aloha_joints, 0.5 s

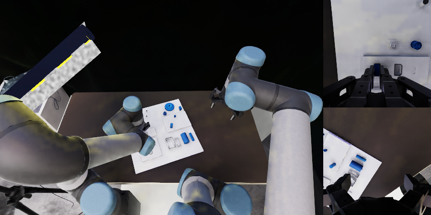R joints -203 -116 116 -88 -89 18, 329 -238 309, -1 3 -100, -65 -76 -1, 85. L joints -217 -88 141 -143 -90 -56, 360 149 40, 0 0 -100, 32 -95 0, 9. Camera -87 9 934, 57 2 -82, 1 -100 -1
[-3.789, -1.538, 2.467, -2.497, -1.567, -0.973, 0.10, -3.545, -2.025, 2.023, -1.544, -1.553, 0.307, 1.00]

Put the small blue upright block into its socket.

[-3.789, -1.537, 2.467, -2.501, -1.567, -0.973, 0.29, -3.545, -2.025, 2.023, -1.544, -1.553, 0.307, 1.00]
